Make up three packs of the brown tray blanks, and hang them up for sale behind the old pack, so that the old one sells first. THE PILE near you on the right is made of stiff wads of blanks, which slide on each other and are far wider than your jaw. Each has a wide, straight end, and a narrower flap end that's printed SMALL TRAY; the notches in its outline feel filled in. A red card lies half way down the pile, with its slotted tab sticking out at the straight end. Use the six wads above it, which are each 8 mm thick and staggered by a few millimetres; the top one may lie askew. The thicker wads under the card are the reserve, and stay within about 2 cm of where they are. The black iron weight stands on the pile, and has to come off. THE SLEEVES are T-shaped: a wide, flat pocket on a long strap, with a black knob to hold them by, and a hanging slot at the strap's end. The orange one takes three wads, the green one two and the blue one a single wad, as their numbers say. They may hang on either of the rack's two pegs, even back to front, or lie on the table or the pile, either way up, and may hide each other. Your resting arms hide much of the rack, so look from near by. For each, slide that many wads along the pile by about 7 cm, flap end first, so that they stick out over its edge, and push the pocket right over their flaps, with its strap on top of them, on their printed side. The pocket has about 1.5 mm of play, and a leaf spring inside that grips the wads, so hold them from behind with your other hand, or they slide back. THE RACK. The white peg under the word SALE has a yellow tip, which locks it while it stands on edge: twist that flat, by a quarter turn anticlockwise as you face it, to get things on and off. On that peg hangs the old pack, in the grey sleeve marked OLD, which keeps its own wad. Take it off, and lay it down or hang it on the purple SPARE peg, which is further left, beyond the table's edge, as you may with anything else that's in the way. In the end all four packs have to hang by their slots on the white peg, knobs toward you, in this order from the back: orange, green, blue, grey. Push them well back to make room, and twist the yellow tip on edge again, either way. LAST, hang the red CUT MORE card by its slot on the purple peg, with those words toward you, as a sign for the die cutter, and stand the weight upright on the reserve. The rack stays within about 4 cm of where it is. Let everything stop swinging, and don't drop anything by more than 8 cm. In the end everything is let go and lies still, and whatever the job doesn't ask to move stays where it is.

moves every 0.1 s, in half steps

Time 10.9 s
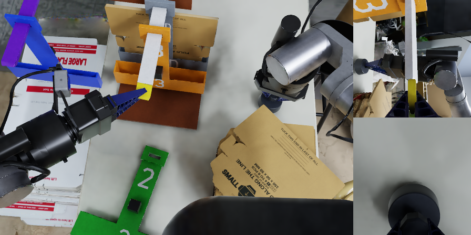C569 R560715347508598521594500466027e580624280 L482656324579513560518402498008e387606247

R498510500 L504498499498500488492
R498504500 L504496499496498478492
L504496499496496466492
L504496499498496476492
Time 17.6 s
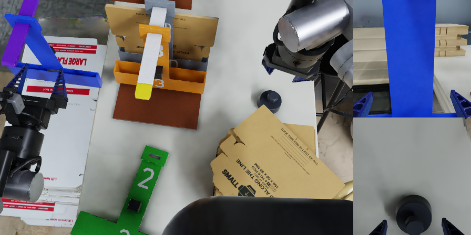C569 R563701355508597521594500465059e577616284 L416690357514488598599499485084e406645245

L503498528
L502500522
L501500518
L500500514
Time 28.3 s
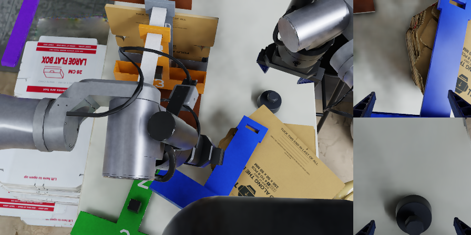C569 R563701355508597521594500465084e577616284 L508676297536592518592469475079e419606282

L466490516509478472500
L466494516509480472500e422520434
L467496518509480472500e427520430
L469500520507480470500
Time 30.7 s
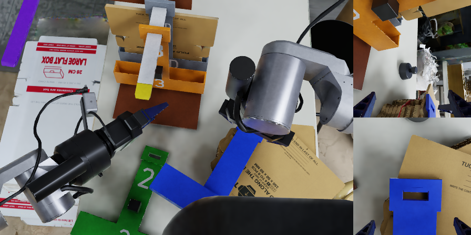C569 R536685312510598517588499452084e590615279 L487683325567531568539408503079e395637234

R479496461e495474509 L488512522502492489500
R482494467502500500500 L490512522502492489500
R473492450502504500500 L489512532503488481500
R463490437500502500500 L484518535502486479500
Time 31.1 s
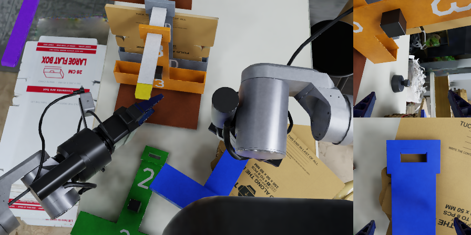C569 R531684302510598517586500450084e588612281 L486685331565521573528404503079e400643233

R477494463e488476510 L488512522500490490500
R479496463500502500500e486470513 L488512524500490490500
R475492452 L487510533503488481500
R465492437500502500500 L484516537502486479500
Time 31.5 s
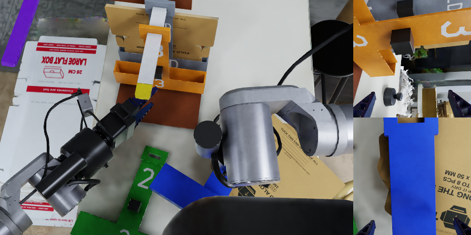C569 R525683292511598517585500447084e584609284 L483687336561513578516401504079e406649232

R479494463 L488510524502492489500
R494498489e493466507 L490510534502490486500
Re499458506 L490510548502484477500
R505498505 L491512542501486482500
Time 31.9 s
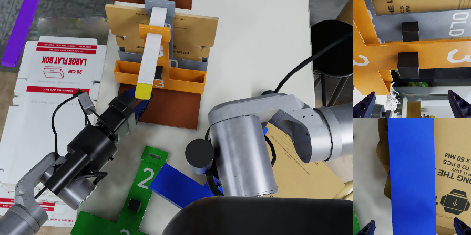C569 R523682289510598517585500448084e581605285 L482690343556505583504400504079e413654234

L500506533501494492500
L509502529
Re500478502 L514500524
Re500474502 L512502520
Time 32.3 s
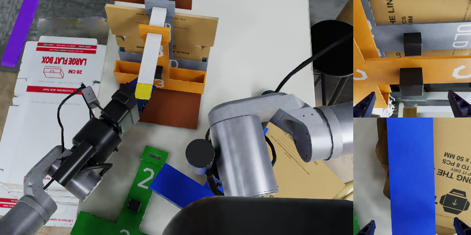C569 R523682289510598517585500447084e581604285 L483690349555504584501400503079e417656239

L511500516
L510500512
L508500511500498498500
L506500511
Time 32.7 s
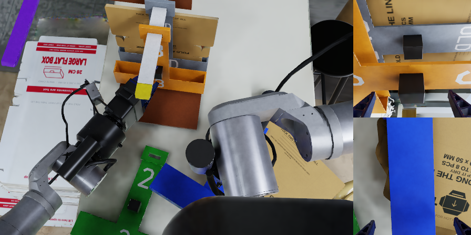C569 R523682289511598517585500447084e581602285 L485690351554503584501400503079e419656241

L506500513
Re500482502 L504500513
Re500482502 L505500505
hold
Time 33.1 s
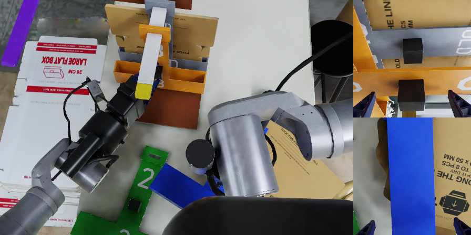C569 R523682289511598517585500447084e581600286 L485690353554503584501400503079e420656242

hold
hold
hold
hold
hold
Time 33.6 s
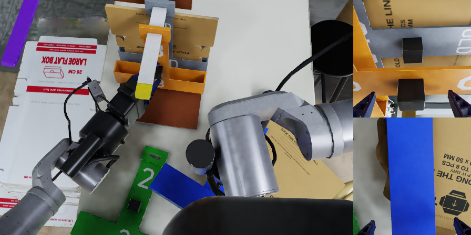C569 R523682289511598517585500447084e581600286 L486690353554503584501400503079e420656242

hold
hold
R502514502
R503526506
R505528503
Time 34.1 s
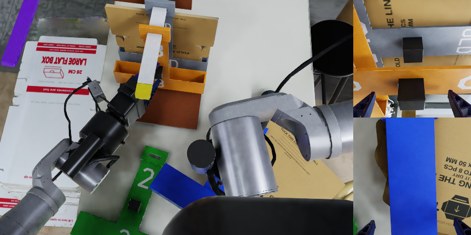C569 R524685290511598517585500447084e581601286 L486690353554503584501400503079e420656242

R502524502
R500520500
R500518500
R500516500
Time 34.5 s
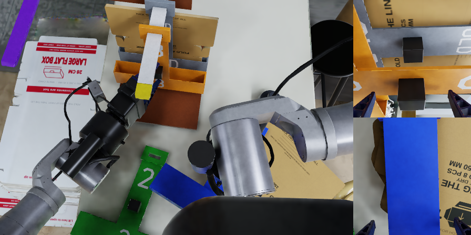C569 R524688291511598517585500447084e581604285 L486690353554503584501400503079e420656242

R500516500502500500500
R500516500
R499510496
R500504498
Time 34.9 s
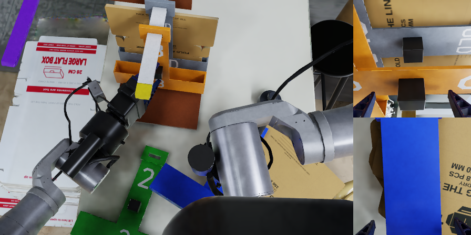C569 R525691291511598518585501447084e581605285 L486690353554503584501400503079e420656242

hold
hold
R500502498498500500460 L498500500500500500460
R500502498498500500460 L498500500500500500460
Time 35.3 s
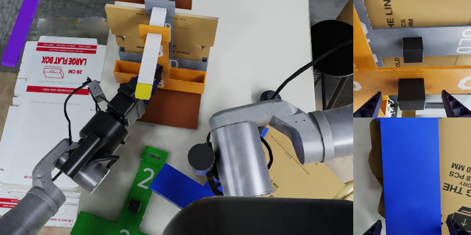C569 R524691291511598518585500447062e581605285 L486690353554503584500400503056e420656242

R498500498500500500464 L500500500500500500460
R500500500500500500481 L500500500500500500463
R500500500500498500481 L500500500500500500475
R500500500500498500481 L500500500500500500484
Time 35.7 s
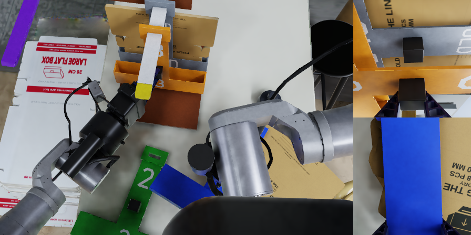C569 R524691291511598518585500447054e581605285 L486691353554503584501400503026e420656242

L500498500500500500484
L500498500500500500484
R500484500 L495498472
R500468500 L490498443
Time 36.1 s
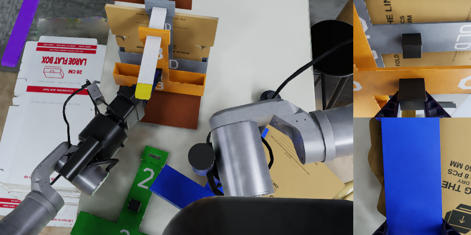C569 R524689290511598517585500447054e582604285 L485690349554503584501400503026e419656239

R499462504 L490500431
R500468510504496511490 L490496433
R502474514504492524490 L490498431
R504478511504492524490 L490498433
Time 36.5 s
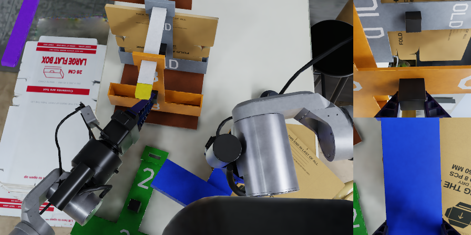C569 R525683293500598520586510451054e590600282 L483690335554503584501400504026e414657225

R502482510504492524490 L492498432
R502482512502490524490 L492496430
R504484511502492522490 L492498432
R502484512504494524490 L490498433
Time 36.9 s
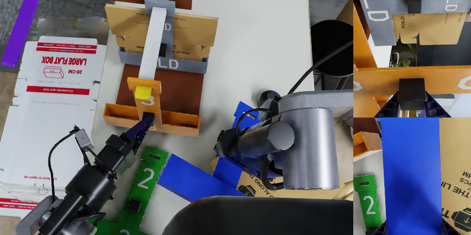C569 R525679295481596521586526457054e603599274 L481691321554503584501400504026e412654213

R502482510504494526490 L490496431
R504484511502494524490 L490498433
R504480511503492528490e553502444 L507492438489506506490
R505476517504492534490e556502435 L524486441474514513490
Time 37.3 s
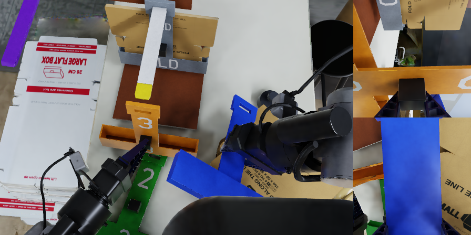C569 R525675297460589521582545464054e614598264 L481691307556512582505401511026e408649204

R505476517504492536490 L530474448470516511490
R507476517506494535490 L528474450470514511490
R507478515506496535490 L523480459470514513490
R506478513506496535490 L520480466470514511490
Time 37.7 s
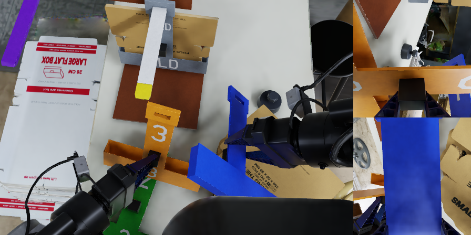C569 R525670299436574522568567471054e622598251 L486688297562536570516407534026e399641203

R508478511506496535490 L516482477470512511490
R508478511506498535490 L515482481470510513490
R508478509508498535490 L510486488470510513490
R507478505508498537490 L508488490468510512490
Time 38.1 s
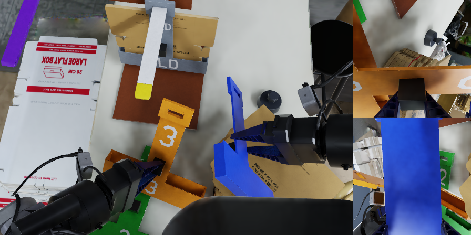C569 R526664300418553522549585479054e626604242 L488687293562558553527421555026e394636213

R504478501508498537490 L503492493468508514490
R506478499508500537490 L503494495470506513490
R506476497510500537490 L503498491470506513490
R506478497510498535490 L500504488468506516490
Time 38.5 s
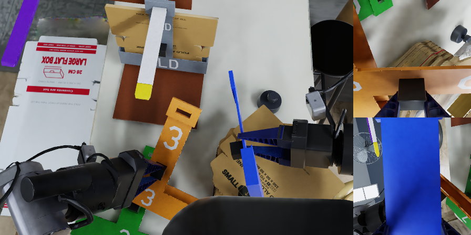C569 R526659299407527523525596487054e625618234 L488687290557575533537440571026e393634230

R506478497512498534490 L498510486468502516490
R506476497512498536490e471580471 L497512484468502516490e523510561
R506476497512498536490e463578476 L500518476466502516490
R506476499512498536490 L499520474466500516490
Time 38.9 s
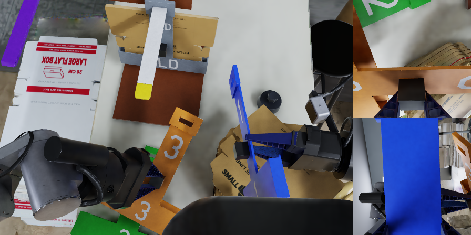C569 R527654298402499522499600497054e620632229 L487691285547587512543465583026e397635243

R504488499506498521490 L498522468466500514490
L496524468468500514490
L496528466466498516490
R500496500 L496530464464498516490
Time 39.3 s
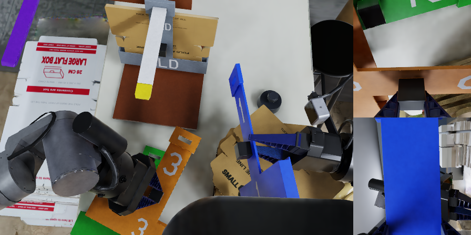C569 R527654298403494522493600498054e617636228 L487696277538592489545492589026e403638251

R500496500 L496532464466498514490
L494534467466498514490
L495534468468498512490
L496532476473498509490
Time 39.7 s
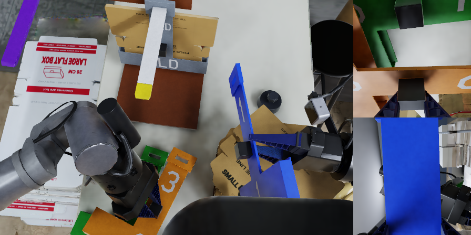C569 R527654298403493521493600499054e617636228 L486703270530590468543517589026e409641256

L495526481477500508490
L496516489487500506490
L499514496
L500516498
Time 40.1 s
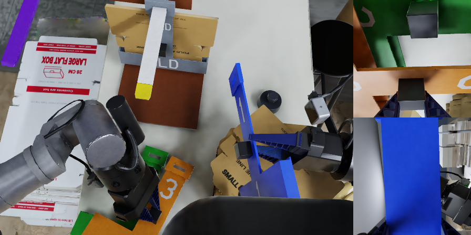C569 R527653298403493521493600499054e617636228 L485706268527588461542525587026e412642258

L502516498e499494506
L501516496e499492506
L496514501
L498514500498500500490
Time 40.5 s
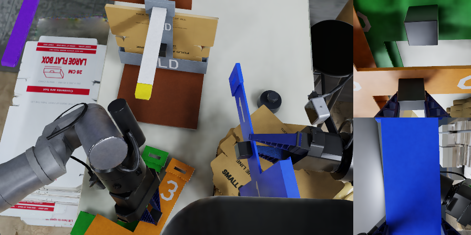C569 R527653298403493521493600499054e617636228 L485709267527588461542526587026e412642258

L498514500
L502510498
L502504498
hold
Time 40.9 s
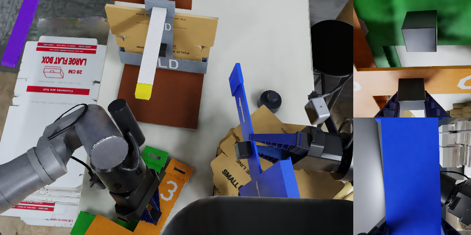C569 R527653298403493521493600499054e617636228 L485710268527588460542526587026e412642258

hold
hold
L500502500500500500525
L500502500500500500525
L500500500500502500518
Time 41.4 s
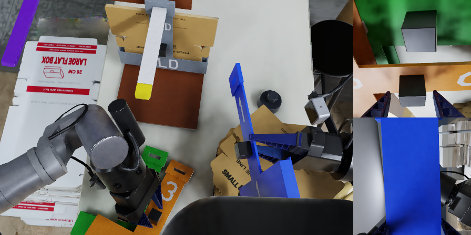C569 R527653298403493521493600499054e617636228 L485711267527587460542526587048e412642258

hold
hold
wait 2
L490474514
L483448529502498500500
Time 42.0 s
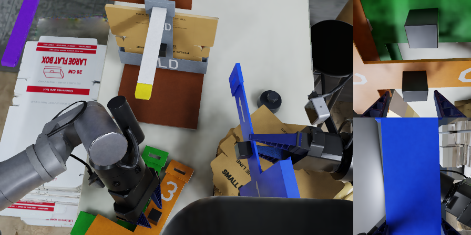C569 R527653298403493521493600499054e617636228 L484707269527587459543527586049e412641259

L488456557520494497500
L496476568533494494500
L499486565537494492500
L501488563535492492500
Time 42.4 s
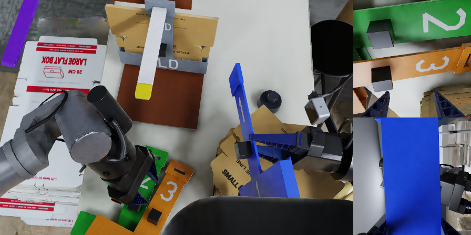C569 R527653298403493521493600499054e617636228 L483702282532593481540505592049e406637258

L500490561535492492500
L501490563537492492500
L500490561535492492500
L500488561535494492500
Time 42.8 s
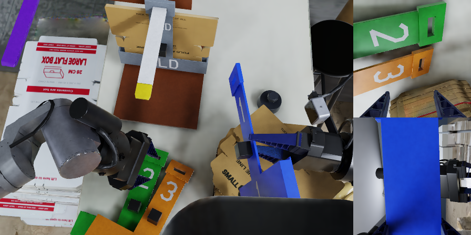C569 R527653298403493521493600499054e617636228 L483701296538592508534478591049e402636252

L500488561535494492500
L500490559535492492500
L500490559535492492500e497524460
L500490559535492492500e501528459
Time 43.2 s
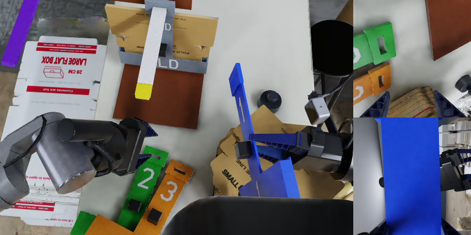C569 R527653298403493521493600499054e617636228 L483699310541584534528452583049e401639246

L502488560535492490500
L502490559535494492500
L500492561535492492500
L500492559533492492500
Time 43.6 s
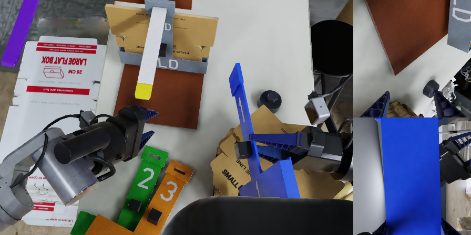C569 R527653298403493521493600499054e617636228 L484696322544571555521432571049e402644239

L496492560533492492500
L496492562535492492500
L496494562535492492500e543544466
L496494560533492492500e548544471
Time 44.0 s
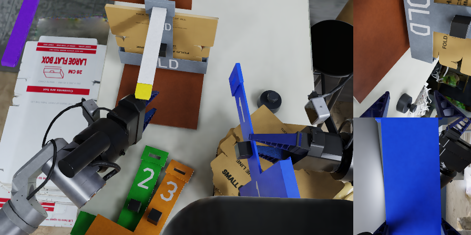C569 R527653298403493521493600499054e617636228 L484693336544549575513413548049e410652233

L493494562533490492500
L495494562535492492500
L494496560533492492500
L493498562533490492500
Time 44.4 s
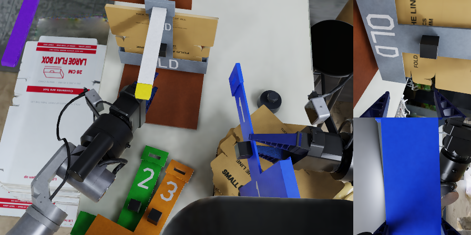C569 R527653298403493521493600499054e617636228 L484691349542524587506403524049e421659232

L495492566533492492500
L496496560527492493500
L496498545520494497500
L502502536510498498500
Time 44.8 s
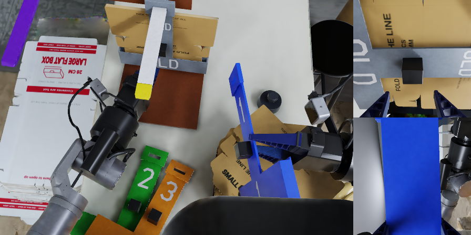C569 R527653298403493521493600499054e617636228 L484690360539507592501400507049e432663237

L504502534
L507496529
L508498521
L507498517
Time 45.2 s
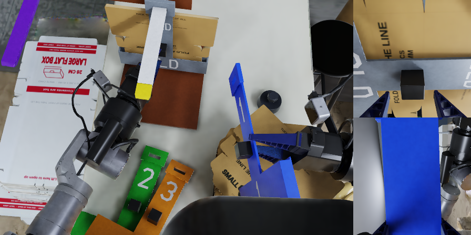C569 R527653298403493521493600499054e617636228 L486691365539506592502400506049e435662243

L504498513
L504498511502498498500
L504498511
L502498514
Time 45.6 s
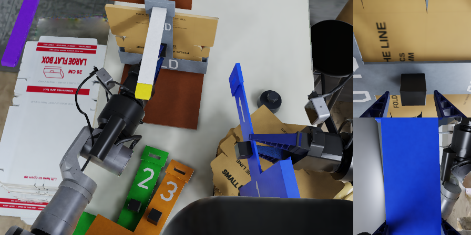C569 R527653298403493521493600499054e617636228 L487691367538506592501400506049e437661245

L502498514
L501498508
L498496502
L496496501
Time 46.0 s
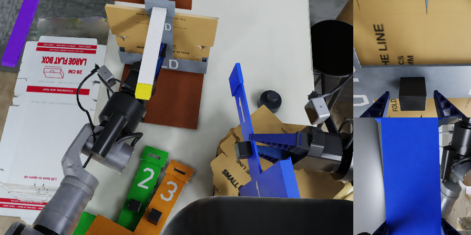C569 R527653298403493521493600499054e617636228 L487691369538506592501400506049e438661246

L496498501
L496500501
L496500501
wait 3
L498500500500500500460
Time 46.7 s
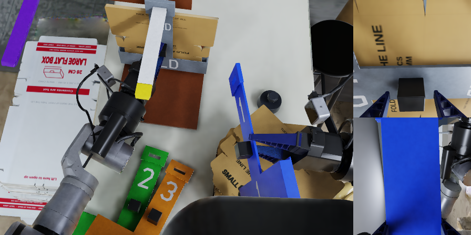C569 R527653298403493521493600499054e617636228 L487690369538505592500400505042e438661246

L498500500500500500460
L500500500500500500473
L502498500502500500484
L502498500502500500484
